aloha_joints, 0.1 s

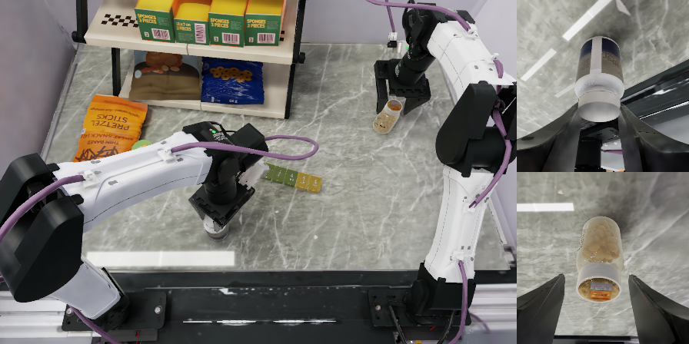R joints -2 137 125 -71 0 -1, 467 -323 87, 15 0 -99, -1 -100 0, 67. L joints -48 97 67 -61 -1 -7, 174 113 87, 0 0 -100, -65 -76 0, 38. Camera -52 32 755, 45 -2 -89, -1 -100 2
[-0.839, 1.692, 1.169, -1.066, -0.013, -0.124, 0.44, -0.040, 2.382, 2.177, -1.239, 0.007, -0.018, 0.77]

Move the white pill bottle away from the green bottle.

[-0.849, 1.705, 1.167, -1.062, -0.012, -0.143, 0.00, -0.040, 2.382, 2.177, -1.239, 0.007, -0.018, 0.77]
